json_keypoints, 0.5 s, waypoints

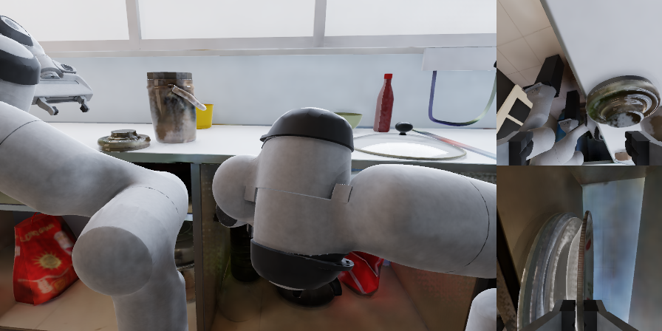R 529 112 472, 92 -31 -23, 22 -7 97, 6. L 371 650 776, -20 -66 -72, 95 -30 0, 78. Camera -387 71 839, 96 11 -26, 11 -99 0
{"right": {"points": [417.8, 148.9, 499.9, 525.9, 113.1, 459.6, 531.6, 111.3, 485.2]}, "left": {"points": [395.9, 729.5, 862.0, 418.1, 635.3, 775.8, 324.7, 664.6, 775.3]}}

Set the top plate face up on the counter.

{"right": {"points": [379.9, 161.8, 517.3, 491.4, 125.3, 490.4, 494.1, 124.5, 510.2]}, "left": {"points": [395.8, 729.6, 862.2, 418.0, 635.4, 776.0, 324.5, 664.7, 775.5]}}
